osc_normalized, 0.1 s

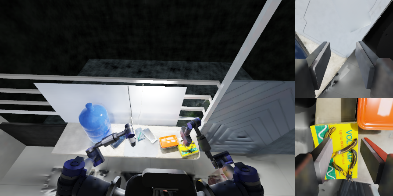R 461 -286 160, 0 -1 -100, 97 24 -1, 34. L 436 222 162, 0 1 -100, -84 -55 -1, 30. Camera -116 64 1354, 70 1 -71, 3 -100 1

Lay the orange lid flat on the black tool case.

done
